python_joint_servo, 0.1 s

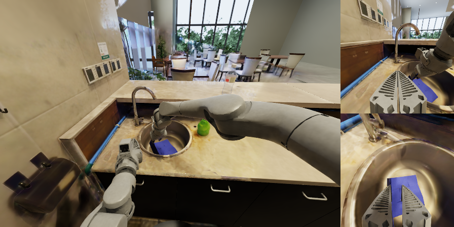R joints 33 9 -118 -40 133 -36 -26, 657 125 -28, 41 18 -89, 41 -91 0, 35. L joints 88 -4 13 -146 7 35 18, 502 222 127, 94 18 -29, 19 -98 0, 0. Base. Camera 50 23 591, 84 0 -54, 0 -100 0
right.servo_j([0.581, 0.158, -2.067, -0.691, 2.313, -0.634, -0.455])
right.gripper.move(0.035)
left.servo_j([1.539, -0.069, 0.229, -2.546, 0.115, 0.603, 0.307])
left.gripper.move(0.000)
base.move(0.000, 0.000, 0.000)

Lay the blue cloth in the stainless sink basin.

right.servo_j([0.657, 0.026, -2.030, -0.960, 2.369, -0.575, -0.578])
right.gripper.move(0.036)
